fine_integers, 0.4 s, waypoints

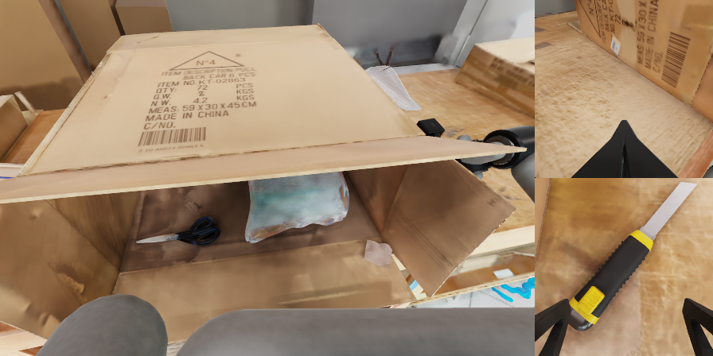R 535 -302 73, 57 14 -81, 24 -97 0, 89. L 267 552 110, 83 -49 -26, -50 -86 1, 0. Base. Camera 64 59 541, 70 1 -71, 0 -100 -1
53467,-30219,7335,-29015,-3565,-9411,8897,26652,55159,10971,21842,-5820,16745,0,0,0,0

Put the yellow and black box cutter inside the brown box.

56539,-29228,4894,-29545,-1788,-9583,8964,26650,55158,10958,21834,-5837,16720,0,-8,3,-2
